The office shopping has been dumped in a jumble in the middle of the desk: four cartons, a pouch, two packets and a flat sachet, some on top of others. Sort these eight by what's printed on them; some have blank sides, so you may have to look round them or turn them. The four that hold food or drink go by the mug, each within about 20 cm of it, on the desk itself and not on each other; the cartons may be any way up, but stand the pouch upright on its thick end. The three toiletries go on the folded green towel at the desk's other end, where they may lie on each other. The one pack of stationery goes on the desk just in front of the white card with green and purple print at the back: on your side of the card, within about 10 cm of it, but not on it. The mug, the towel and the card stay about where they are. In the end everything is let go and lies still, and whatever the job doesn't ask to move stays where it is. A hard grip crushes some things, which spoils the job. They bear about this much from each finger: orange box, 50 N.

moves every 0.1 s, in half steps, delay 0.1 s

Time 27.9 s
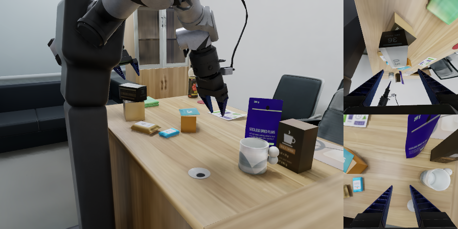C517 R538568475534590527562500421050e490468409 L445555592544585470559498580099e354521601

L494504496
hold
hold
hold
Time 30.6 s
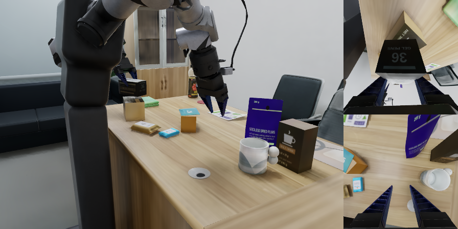C517 R538568475534590527562500421050e490468409 L447561589541586469559501581067e355523601

L502488502
hold
hold
L536502498
L571504495500498500490
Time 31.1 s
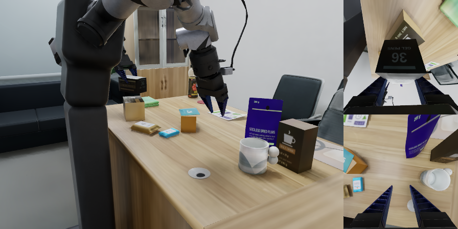C517 R538568475534590527562500421050e490468409 L449560589541586469559501581067e359522604

L603506491
L619508490500500498490
L627510491
L625510488500498500490
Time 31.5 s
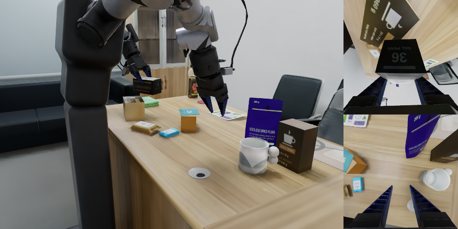C517 R538568475534590527562500421050e490468409 L472562588542586470557500582067e379524613

L627508489
L625510486
L627510489500498498490
L627510491
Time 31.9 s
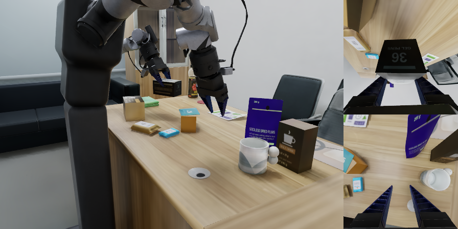C517 R538568475534590527562500421050e490468409 L499565586543585471556500583067e404526615

L615508492
L601506493500498500490
L593510494
L589512494500498500490
